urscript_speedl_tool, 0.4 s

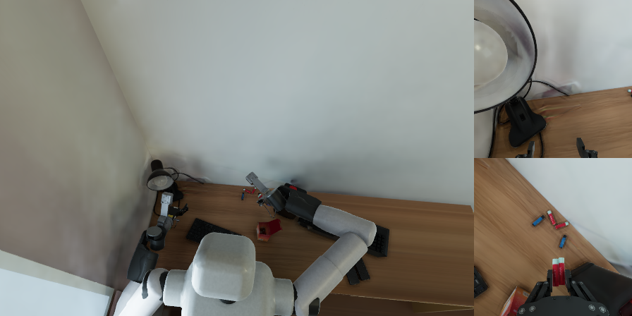R 160 1201 540, -9 91 41, 78 -20 60, 20. L -258 1235 514, 17 58 80, 98 0 -21, 70. Camera 1362, 2 84 54, 100 -3 0

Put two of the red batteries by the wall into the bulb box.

speedl(in_tool([-0.038, -0.026, -0.036, 0.14, -0.10, -0.33]), a=5) # right
rq_move(202) # right
speedl(in_tool([0.000, 0.000, 0.000, 0.00, 0.00, 0.00]), a=5) # left
rq_move(0) # left
